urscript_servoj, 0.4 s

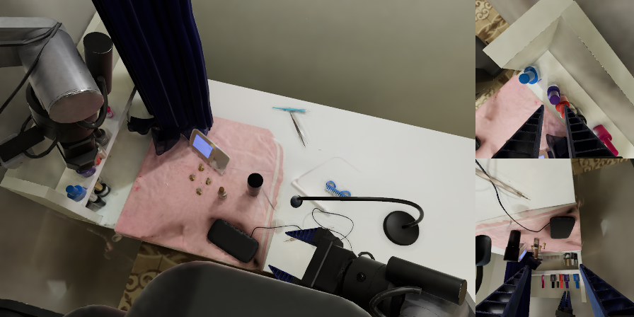R joints 8 -54 11 -141 -74 56 51, 229 -78 119, 21 69 -69, -96 28 0, 74. L joints 42 139 43 -114 109 78 -93, 298 360 213, -17 34 -92, 68 72 14, 30. Camera 140 -6 818, 36 9 -93, 23 -97 0
servoj([0.1351, -0.9492, 0.1980, -2.4560, -1.2996, 0.9798, 0.8912]) # right
rq_move(72) # right
servoj([0.7315, 2.4187, 0.7522, -1.9932, 1.9099, 1.3560, -1.6149]) # left
rq_move(180) # left

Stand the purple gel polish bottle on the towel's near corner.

rq_move(69) # right
servoj([0.7611, 2.4176, 0.7492, -1.9843, 1.9051, 1.3355, -1.6192]) # left
rq_move(179) # left
